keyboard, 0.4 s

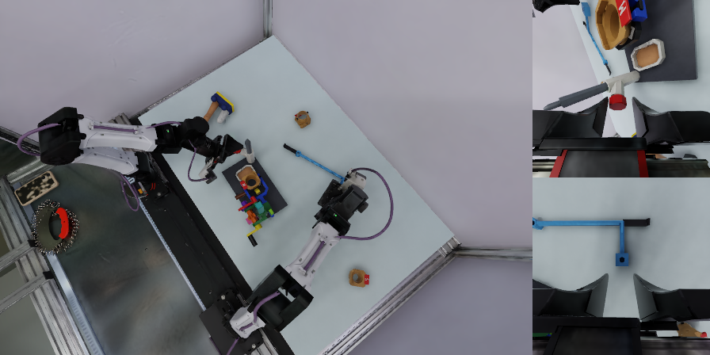R 236 893 156, 29 79 54, 86 3 -50, 50. L -112 854 329, 80 58 -17, -59 80 -8, 47. Camera 955, 0 97 26, 100 0 0

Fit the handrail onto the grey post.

L> d3 r2 w2 k26 q19 j5
